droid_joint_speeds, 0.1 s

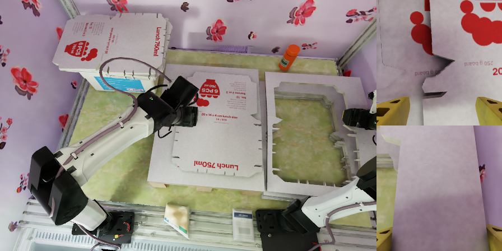R joints -49 105 70 -22 -24 -36, 347 -604 93, 64 -12 -76, -11 -99 6, 69. L joints -43 99 83 -47 -10 -31, 330 35 155, 44 -19 -88, -19 -98 11, 57. Camera -6 10 803, 41 1 -91, -1 -100 -2

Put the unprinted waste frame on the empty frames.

[-0.03, 0.02, -0.08, 0.08, -0.02, 0.00, 0.01, 0.00, 0.00, 0.00, 0.00, 0.00, 0.00, 0.38]
